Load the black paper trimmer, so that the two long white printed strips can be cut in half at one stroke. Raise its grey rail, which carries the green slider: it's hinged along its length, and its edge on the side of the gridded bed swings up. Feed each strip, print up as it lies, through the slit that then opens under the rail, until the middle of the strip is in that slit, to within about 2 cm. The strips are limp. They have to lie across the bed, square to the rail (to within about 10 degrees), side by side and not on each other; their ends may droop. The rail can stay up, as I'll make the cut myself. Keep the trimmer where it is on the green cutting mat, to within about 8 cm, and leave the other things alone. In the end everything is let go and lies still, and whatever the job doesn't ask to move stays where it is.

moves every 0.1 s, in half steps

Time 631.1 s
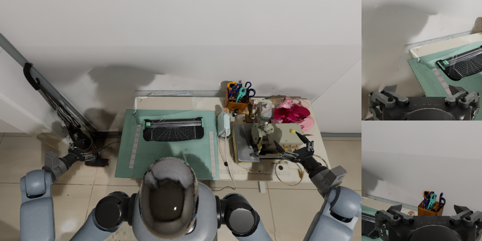C563 R602698330469528591594497533103e587716189 L382737340537558572590499456104e376706198

L517514515502496500460
L534526530506490497460
L552534537505490495460e496492501
L552534539506490497467e487478505
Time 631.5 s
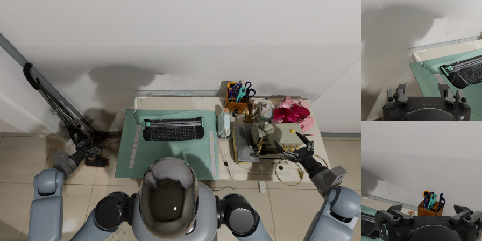C563 R602698330469528591594497533103e587716189 L387742347531555578593499463057e375707199

L551538533504492499479
L553536535506492497489
L554532541507490497500e474494525
L557532542507490497500e466486533
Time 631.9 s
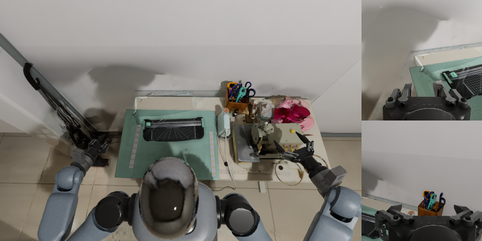C563 R602698330469528591594497533103e587716189 L396749355525550583596500471042e372707202

L540528519
L541524521502496498500
L543528535506490499500
L560532536507490497500e463514554
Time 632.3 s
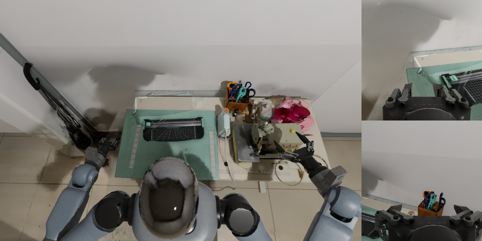C563 R602698330469528591594497533103e587716189 L404755361520548586597500477042e367708209

L539520521504494497500e475504537
L542522518504496497500
L546528528506490499500
L562536529506490497500
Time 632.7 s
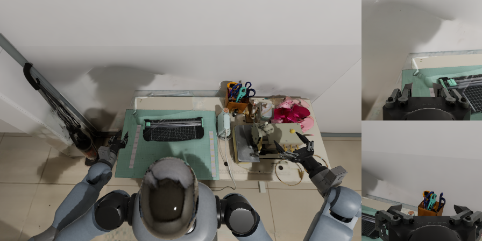C563 R602698330469528591594497533103e587716189 L413761366514544589599499484042e361712220

L542520518504496499500
L540520517504496499500
L544528526506490499500
L560536527506490499500
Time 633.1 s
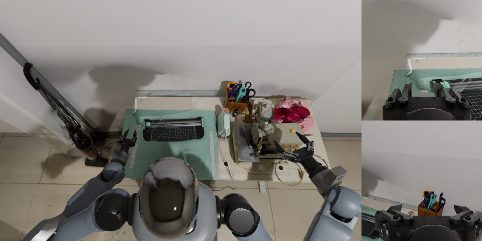C563 R602698330469528591594497533103e587716189 L421765370511541590599499489042e359718231

L538520519504494499500
L538520517504494497500
L537524522506490501500
L544530518504492499500
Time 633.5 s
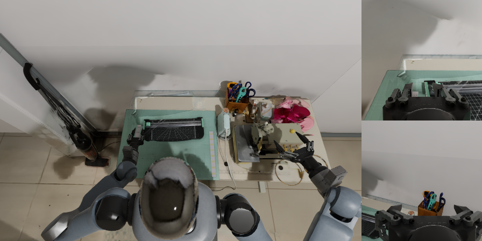C563 R602698330469528591594497533103e587716189 L430771375504537593600500495042e366735237

L532522518502494500500
L518514511
L514510510502496500500
L514510510
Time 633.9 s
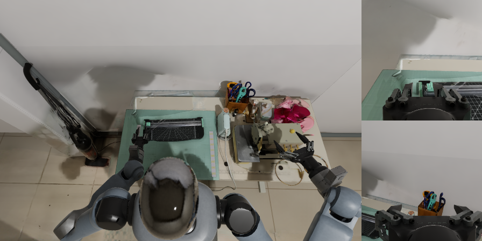C563 R602698330469528591594497533103e587716189 L434773377502536593600500498042e372743240

L518514507502496500500
L511510506e525524501
L511510504
L507506505
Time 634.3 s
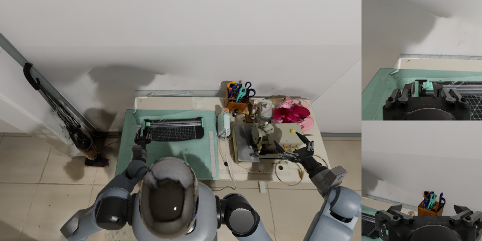C563 R602698330469528591594497533103e587716189 L437775378500535594600499500042e376748240

L509506504500498500500
L509506504
L509506504500498500500
L505504503
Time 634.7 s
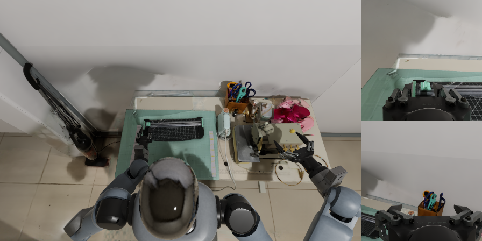C563 R602698330469528591594497533103e587716189 L439776379499535594600499501042e379750241

L502504502
hold
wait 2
L501504504
L503506506
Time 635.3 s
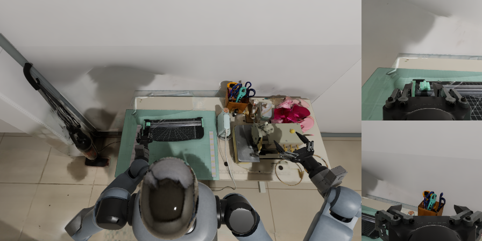C563 R602698330469528591594497533103e587716189 L439776380499535594600499501042e379751242

L503508507
L503508507
L503506507500502500500
L505506507
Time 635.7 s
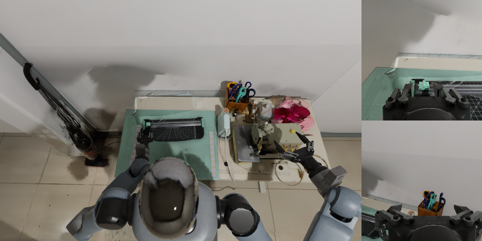C563 R602698330469528591594497533103e587716189 L439778381499535594600500501042e380752243

L503506507
L505508507
L505506507502502498500
L505506507
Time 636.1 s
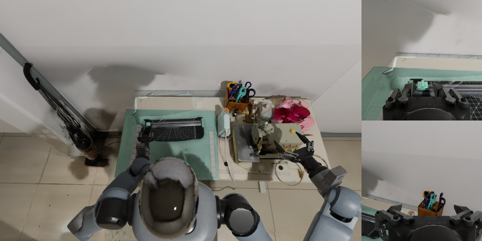C563 R602698330469528591594497533103e587716189 L440779383500534594600499500042e381752244

L501508508500502500500
L503504507
L503504506
L503506506
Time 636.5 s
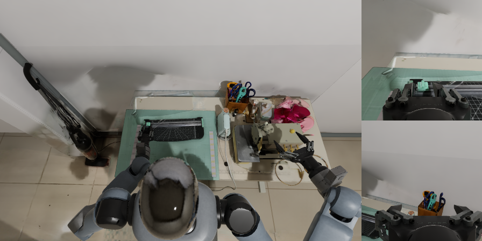C563 R602698330469528591594497533103e587716189 L440780384500534594600499500042e381753245

L501508508
L501506508
L503508507
L503508507
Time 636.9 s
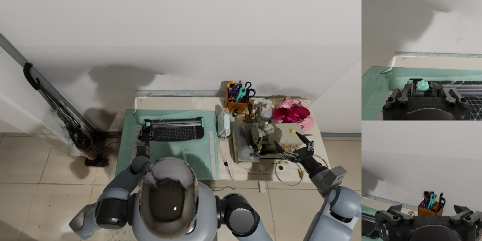C563 R602698330469528591594497533103e587716189 L440781386500534594600499500042e381753246

L501506508
L501506508
L503506507
L503506507
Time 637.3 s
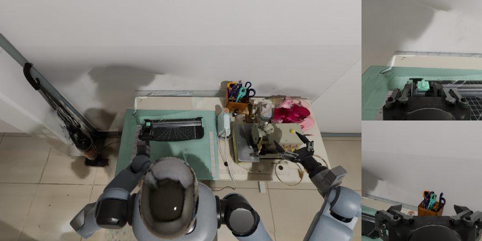C563 R602698330469528591594497533103e587716189 L440782387500534594600499500042e382754247

L501506508
L501506508
L501508508
L503508507
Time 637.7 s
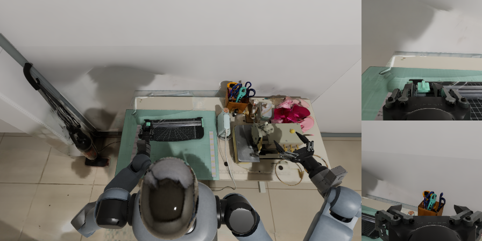C563 R602698330469528591594497533103e587716189 L440783389501534594600499500042e382755248

L503510506
L500500500
L500500500
hold
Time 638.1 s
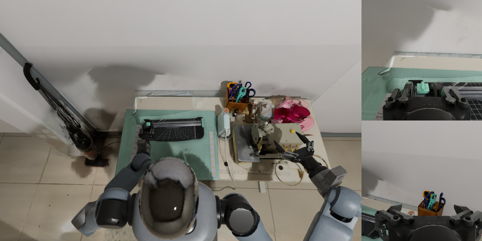C563 R602698330469528591594497533103e587716189 L441783389501534594600499500041e383755248

hold
L498496498
L499492496
L500492498502500500460
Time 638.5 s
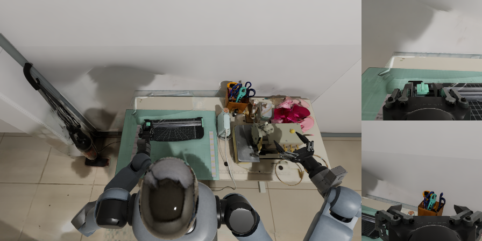C563 R602698330469528591594497533103e587716189 L441782389501534594600499499035e383755248

L498496498502500500460
L498500498500500500471
L498500498500500500477
L498500498500500500477
L498500498500500500477
L500500500
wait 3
L500500498488498502490
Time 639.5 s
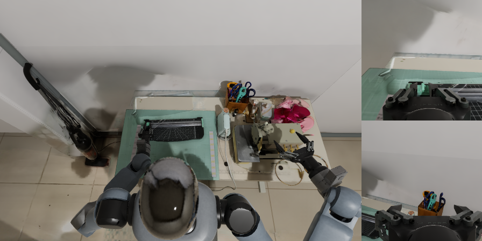C563 R602698330469528591594497533103e587716189 L440782389501534594600498500023e382754248

L500500498476496502490
L502496498467496500490
L502496500463498499490
L503494504463500499490e507506580
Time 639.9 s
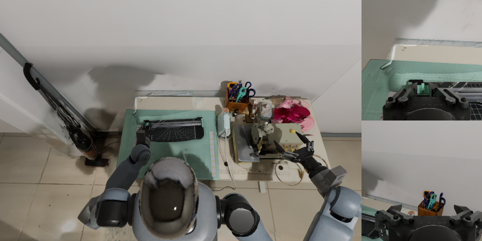C563 R602698330469528591594497533103e587716189 L440781388499554584600499502023e387759255

L503494506463500499490e452462623
L501492508464502503490
L500492510464502503490
L498492513464500503490e464426621
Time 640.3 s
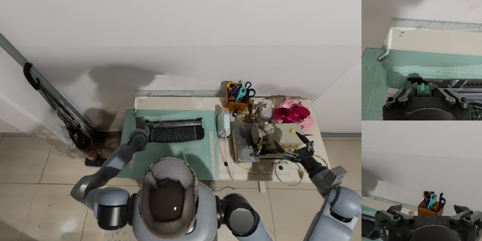C563 R602698330469528591594497533103e587716189 L441782388500579561600498502023e378747282

L494490513466500502490e474422613
L493490516466500502490
L491490516466498502490
L491490518470498502490e483396591
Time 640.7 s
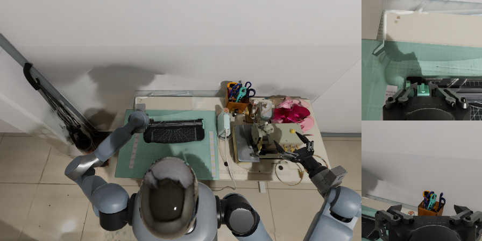C563 R602698330469528591594497533103e587716189 L442782388501592540600498501023e374733301

L487490519474498503490e486396576
L487492517486498503514
L490494514498498502510
L496498503500500502507
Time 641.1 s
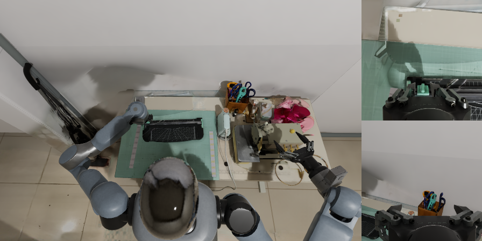C563 R602698330469528591594497533103e587716189 L440780390500596529600499502031e373721310

hold
hold
hold
L500500500512500500500
L500498502524500499500
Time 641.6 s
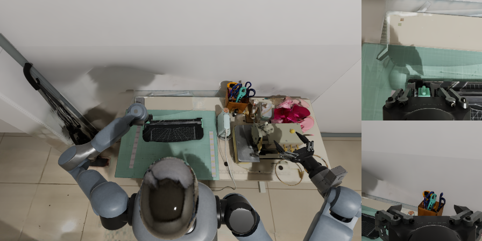C563 R602698330469528591594497533103e587716189 L440780392499593536600500503032e371720308

L505500493529500501500e467486466
L507498495529502501500e466476470
L505498495529504501500
L505498495528502499500
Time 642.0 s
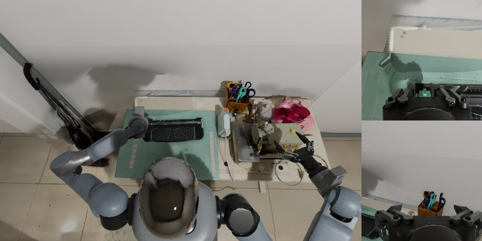C563 R602698330469528591594497533103e587716189 L439779392498583556600500503032e365718302

L508506488514502499468
L506506489502502500468
L502500500500500500480e498492502
L500500500500500500495
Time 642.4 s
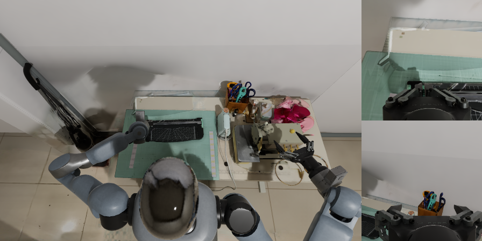C563 R602698330469528591594497533103e587716189 L440780391499581559600500502006e364718300

L500500500500500500495
L500500500500500500495
L500500502487500498495
L499500504475500499495
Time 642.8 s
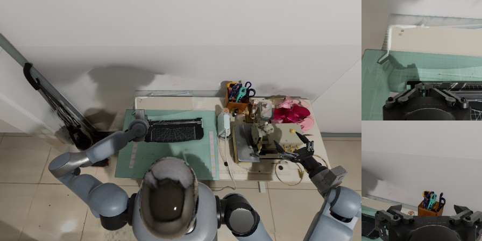C563 R602698330469528591594497533103e587716189 L440780391500585553600499502006e365717302

L498500509467498500495
L498500511464498501495e528462564
L499500514461498499495e529450568
L493498516462498501495
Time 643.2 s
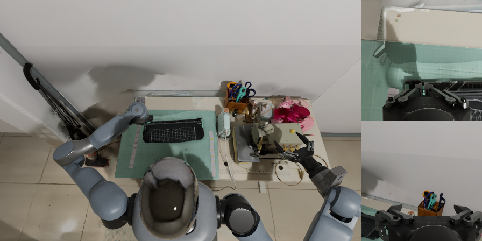C563 R602698330469528591594497533103e587716189 L441780390500596527600499502006e371711313

L491498518468498502495
L491498518472498501495
L492498514484498501534e511414539
L488492514498498502534e503454516
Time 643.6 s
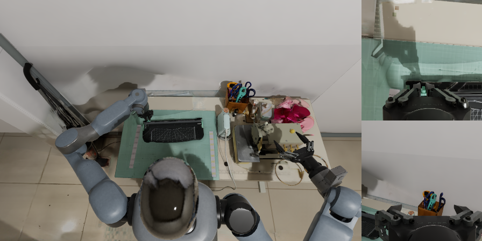C563 R602698330469528591594497533103e587716189 L441780393500599511600499502021e375701322

L494496503500500502527
L498500498500500500509
hold
hold
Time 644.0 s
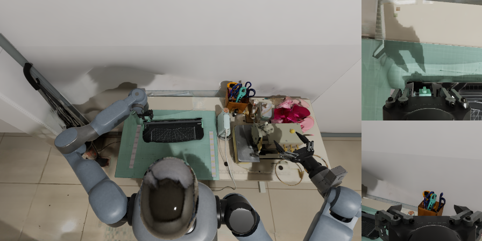C563 R602698330469528591594497533103e587716189 L440780393500599511600500502038e375699322

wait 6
L500478500502500502500
L500458502506500501500
L497444493514502499505
L490442478516502501505e461452467
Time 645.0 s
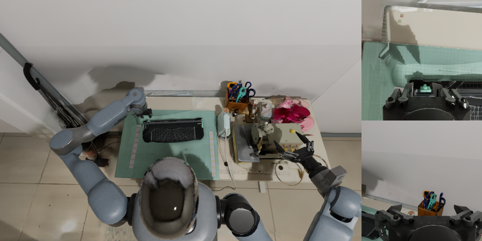C563 R602698330469528591594497533103e587716189 L439772392500599517600500503041e371696319

L485462454516504501500e452452452
L482480438514508501500
L483496440508506500500
L487504443510506498500
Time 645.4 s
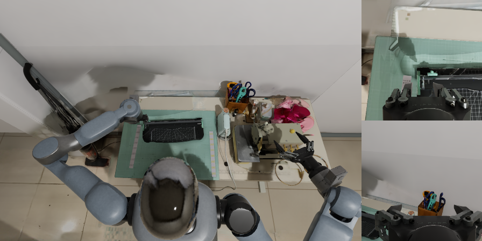C563 R602698330469528591594497533103e587716189 L435768382500596527600500500043e362690308

L482514438510506500500e459488434
L480518426510506500500e460486428
L491508451506506499500
L489514451506506499500
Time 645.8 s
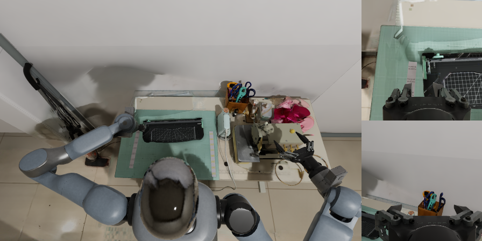C563 R602698330469528591594497533103e587716189 L431770371501594534600500497043e355689295

L482522446510506500500
L476532427508506500500
L490520449504504499500
L491524451504504499500
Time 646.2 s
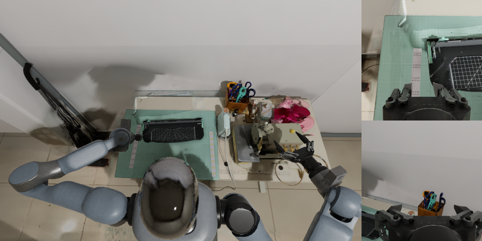C563 R602698330469528591594497533103e587716189 L426774361502592540600500494043e350689282

L485526454508504499500
L485532444504504499500
L492522457
L494516471500502500500
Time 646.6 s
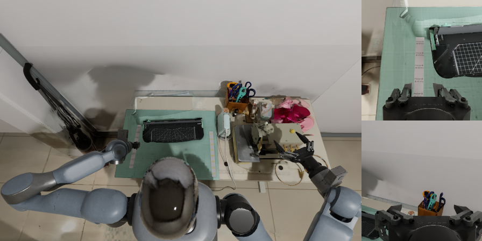C563 R602698330469528591594497533103e587716189 L423779353504590543600500492043e348688272

L494512479502502500500
L494512479
L494514477502502500500
L495510483
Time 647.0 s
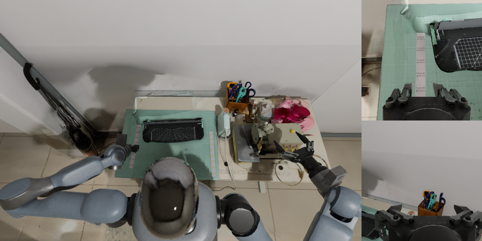C563 R602698330469528591594497533103e587716189 L422781349504589546600500491043e347687267

L495510483
L498506490
L498506490502500500500
L498506488
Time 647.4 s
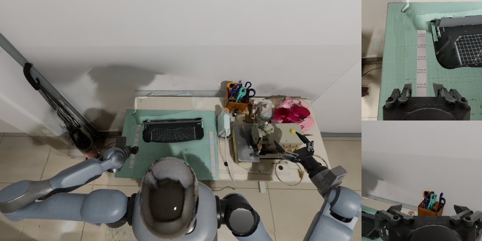C563 R602698330469528591594497533103e587716189 L421782348505588547600500490043e347686265

L497510486
L499506492
L497504494
L499502496
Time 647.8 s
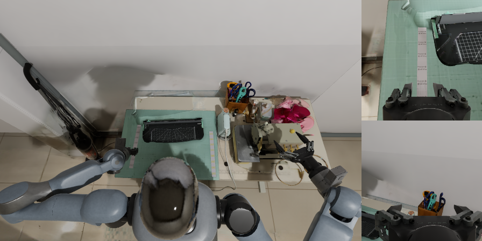C563 R602698330469528591594497533103e587716189 L421783346505588547600500490043e347686263

L499502496
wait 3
L500506502
L499508504
L499510504
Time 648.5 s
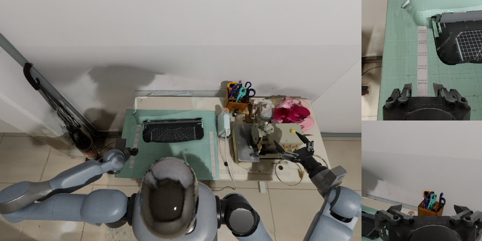C563 R602698330469528591594497533103e587716189 L421784346505589546600500490043e347686264

L499510504
L501512504
L501510506
L501510504
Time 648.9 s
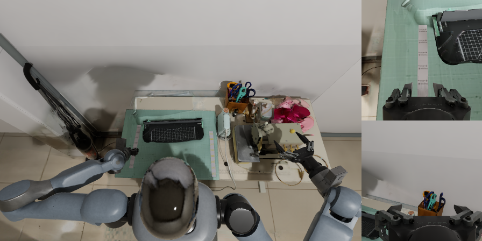C563 R602698330469528591594497533103e587716189 L421786347505589546600500490043e347686265

L501508504
L500508502
L500506502
L502508500
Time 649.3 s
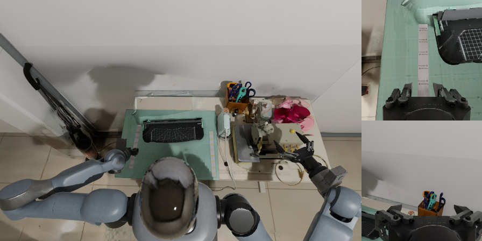C563 R602698330469528591594497533103e587716189 L421787347504588546600500491043e347687266

L502508500
L502508500
L500506502
L500508502
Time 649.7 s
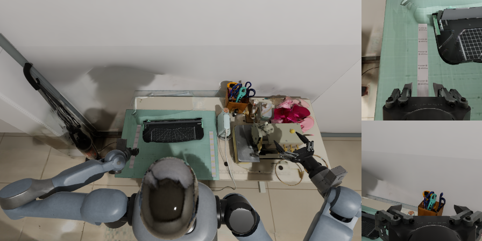C563 R602698330469528591594497533103e587716189 L421788347505588547600500490043e347687267

L500500500
L500500500
hold
hold
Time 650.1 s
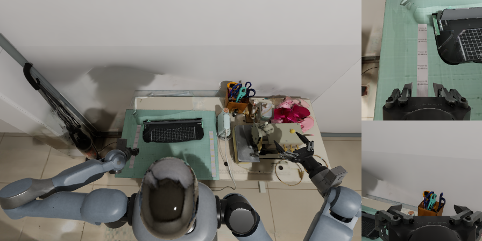C563 R602698330469528591594497533103e587716189 L421788348505588547600500490043e347687267

L500502500
L500504500
L500504500502500500460
L498504500502500500460
L498504498498500500469
